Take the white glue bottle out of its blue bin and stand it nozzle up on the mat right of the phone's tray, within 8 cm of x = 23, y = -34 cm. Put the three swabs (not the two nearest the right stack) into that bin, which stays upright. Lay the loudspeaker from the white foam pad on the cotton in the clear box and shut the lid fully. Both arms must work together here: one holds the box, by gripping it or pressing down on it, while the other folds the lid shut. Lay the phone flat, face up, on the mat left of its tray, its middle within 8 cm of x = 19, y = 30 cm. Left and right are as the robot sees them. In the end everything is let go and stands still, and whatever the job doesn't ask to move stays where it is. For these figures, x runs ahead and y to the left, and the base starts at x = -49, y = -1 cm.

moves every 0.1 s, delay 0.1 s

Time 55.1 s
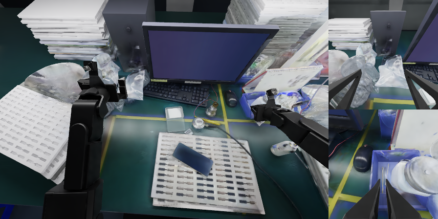C560 R606641338492569572599500510013e630569239 L448594342503533594600500497099e434609226

R496475470499497499500
R488476475499495499500
R477483481498488497500
R473488484496481494500
R465491487495474489500
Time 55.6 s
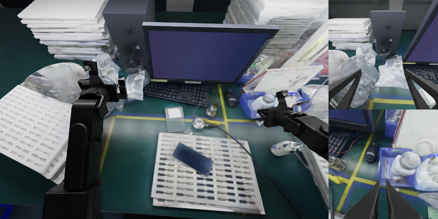C560 R602631326487573567597495524013e636559234 L448594342503533594600500497099e434609226

R456491489495470487500
R449487493496469489500
R449488491495468488500
R451489491495468488500
R450489492496469489500e492509523
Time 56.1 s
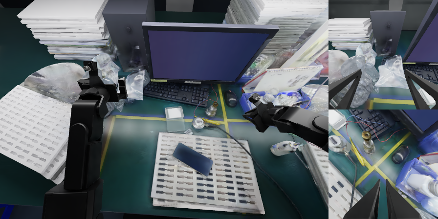C560 R581629320475585547565479573013e636556243 L448594342503533594600500497099e434609226

R448490492496469489500e488514527
R441491492495468490500
R443489493496468490500
R445488494496468490500
R446490492496468489500
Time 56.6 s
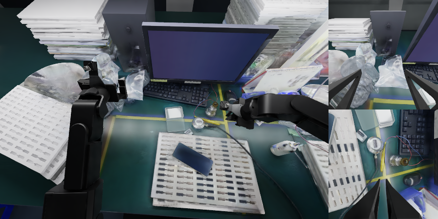C560 R561626315477594524516479596013e629560258 L448594342503533594600500497099e434609226

R445490492496468490500
R446493491494468489500
R450495492494469488500
R459502496495473489500
R470507497495476490500
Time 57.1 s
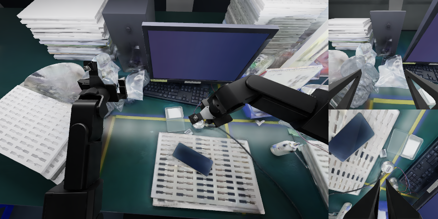C560 R536622310490599506457490590013e612564283 L448594342503533594600500497099e434609226

R481514496496485492500e469488534
R484517499498492495500e476490525
R493529500500495496500
R492541498
R495539492496501499500
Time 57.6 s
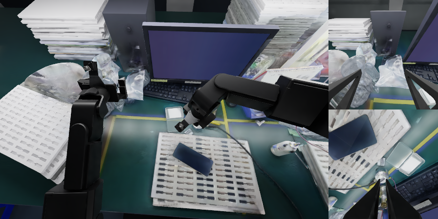C560 R527632311499600503438497578013e598562295 L448594342503533594600500497099e434609226

R498530491496501499500
R499514498
R499507496
R498505494
R497504495
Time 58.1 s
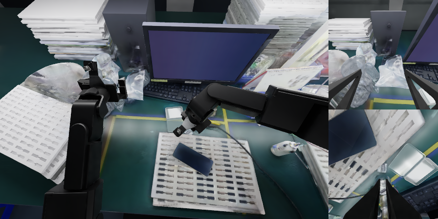C560 R527638310500600501438499579013e596567294 L448594342503533594600500497099e434609226

R497504495
R497504495
R498503496
R499502498
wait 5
R500504501500498500504
R500509503500495500500
